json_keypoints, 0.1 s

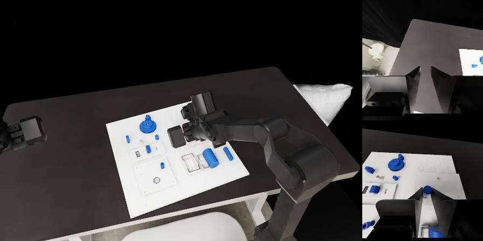R 423 -166 71, 69 13 -71, 19 -98 0, 13. L 370 318 201, 58 12 -81, 21 -98 1, 22. Camera -122 -4 708, 67 -16 -72, -23 -97 0
{"right": {"points": [339.7, -181.4, 156.7, 419.7, -149.9, 71.4, 425.8, -181.8, 71.5]}, "left": {"points": [301.2, 303.8, 298.0, 374.8, 297.9, 201.1, 365.8, 338.7, 200.8]}}

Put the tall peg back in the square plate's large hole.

{"right": {"points": [340.0, -181.3, 155.2, 420.6, -153.5, 69.8, 425.3, -178.8, 69.9]}, "left": {"points": [301.3, 303.8, 297.9, 374.9, 298.0, 201.0, 365.9, 338.9, 200.8]}}
